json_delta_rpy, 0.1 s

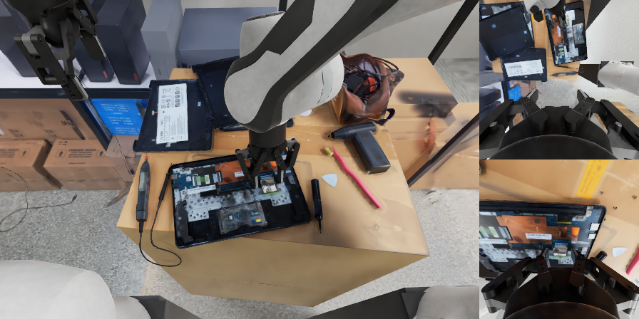R 298 9 34, -34 -7 -94, 20 -98 -1, 49. L 330 297 304, 0 -1 -100, -100 1 0, 85. Camera -4 84 559, 56 -2 -83, -3 -100 0

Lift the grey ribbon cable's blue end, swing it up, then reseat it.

{"right": {"position": {"x": 0.1, "y": 0.8, "z": -0.9}, "rotation": {"roll": 0.1, "pitch": 0.0, "yaw": -0.4}, "grip": 0.10}}
